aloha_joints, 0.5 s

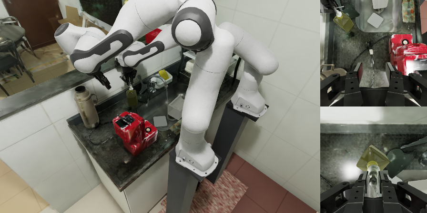R joints 48 59 -20 -64 19 119 -18, 624 172 192, -1 -1 -100, 0 -100 1, 18. L joints 34 -6 -6 -126 -19 110 81, 445 430 416, 0 -34 -94, -100 0 0, 40. Camera -295 760 1007, 52 -49 -70, -69 -72 0
[0.589, -0.096, -0.099, -2.204, -0.338, 1.916, 1.422, 0.47, 0.830, 1.029, -0.344, -1.121, 0.329, 2.080, -0.310, 0.21]

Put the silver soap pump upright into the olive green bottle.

[0.589, -0.096, -0.099, -2.204, -0.338, 1.916, 1.422, 0.47, 0.831, 1.022, -0.341, -1.143, 0.337, 2.113, -0.316, 0.01]
